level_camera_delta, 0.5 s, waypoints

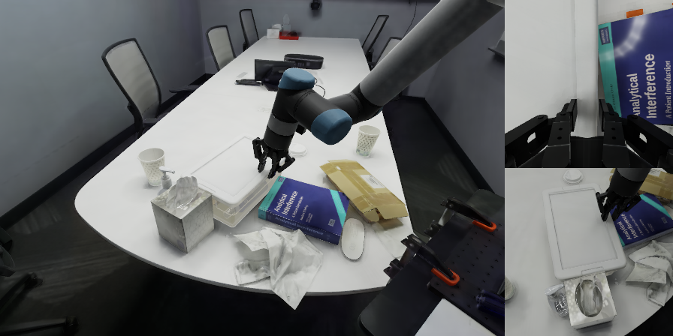R 53 467 657, -19 97 13, 81 23 -54, 26. Camera 602, 1 57 82, 100 -2 0

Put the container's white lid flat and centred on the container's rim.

R498506501497500495475
